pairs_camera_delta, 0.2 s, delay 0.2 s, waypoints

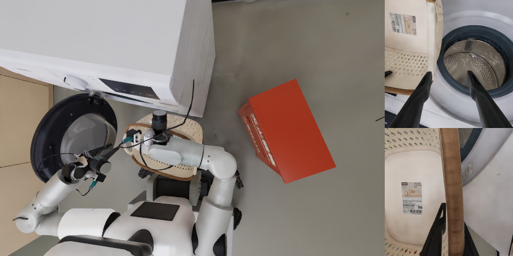R -121 -13 598, -17 -45 88, 11 -89 -44, 7. L -301 75 636, 49 -44 76, -87 -18 46, 40. Camera 1236, -16 0 -99

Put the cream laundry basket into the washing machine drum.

R: position x=-14 y=-6 z=+14 rotation rx=+0.9 ry=+4.5 rz=+2.8 grip=-7 | L: position x=+8 y=+4 z=-1 rotation rx=+0.4 ry=-5.6 rz=+7.1 grip=-1
